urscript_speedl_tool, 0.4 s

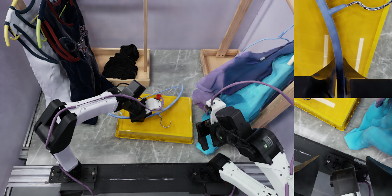R 245 743 285, -24 79 56, 92 0 39, 87. L -15 879 419, 55 83 4, 12 -3 -99, 10. Camera 963, 1 86 52, 100 -1 0

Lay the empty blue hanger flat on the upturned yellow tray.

speedl(in_tool([0.000, 0.000, 0.000, 0.00, 0.00, 0.00]), a=5) # right
rq_move(0) # right
speedl(in_tool([0.001, 0.006, 0.000, -0.01, 0.00, 0.00]), a=5) # left
rq_move(152) # left
